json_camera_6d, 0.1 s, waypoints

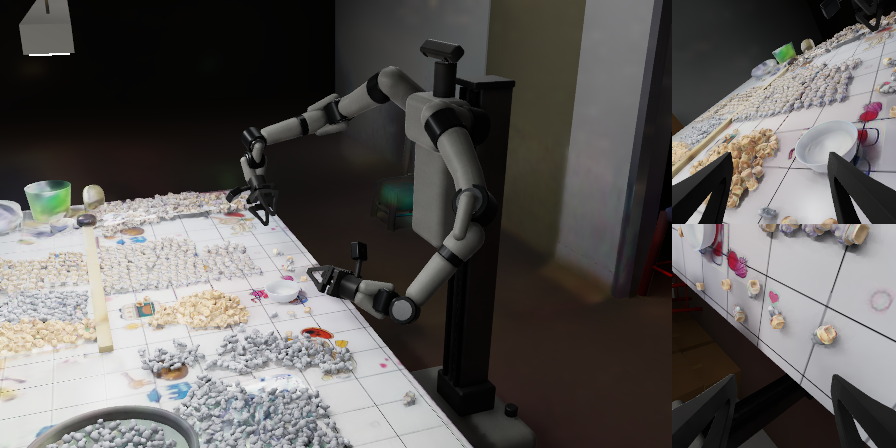R -203 -19 2144, 33 88 -34, -41 46 79, 60. L -43 122 1740, -76 -28 59, 55 20 81, 59. Camera 825, 0 -94 -34
{"right": {"position": [-0.203, -0.019, 2.144], "rotation": [-0.850, 0.118, -0.513, -0.410, 0.461, 0.787], "gripper": 0.060}, "left": {"position": [-0.043, 0.122, 1.740], "rotation": [0.345, -0.938, 0.001, 0.550, 0.204, 0.810], "gripper": 0.059}}

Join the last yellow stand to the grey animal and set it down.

{"right": {"position": [-0.204, -0.026, 2.143], "rotation": [-0.852, 0.124, -0.509, -0.403, 0.466, 0.788], "gripper": 0.060}, "left": {"position": [-0.044, 0.121, 1.740], "rotation": [0.343, -0.939, 0.006, 0.548, 0.205, 0.811], "gripper": 0.060}}
